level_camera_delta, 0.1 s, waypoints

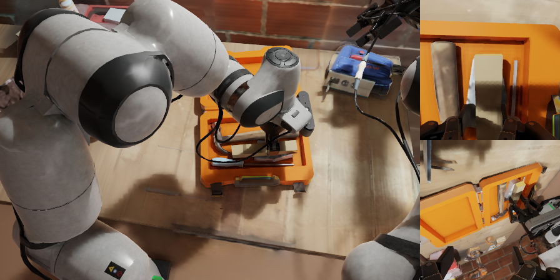R 336 668 717, -77 58 -27, 1 -41 -91, 79. L 107 861 508, 0 100 -1, 1 -1 -100, 45. Camera 915, -7 85 53, 100 8 0

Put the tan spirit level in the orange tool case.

R500500500500500500501 L498474499500500500499
